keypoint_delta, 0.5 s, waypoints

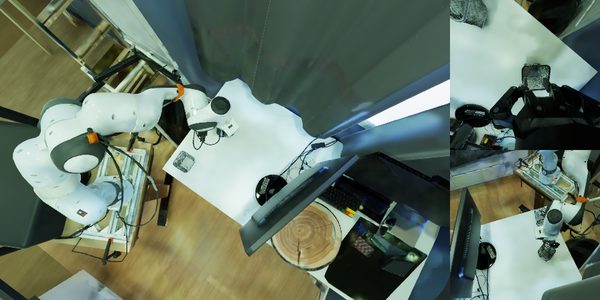R -11 973 286, 1 100 6, 3 -6 100, 45. Camera 1143, 0 99 16, 100 0 0

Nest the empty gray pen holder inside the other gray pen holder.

R522515517496496491497504482
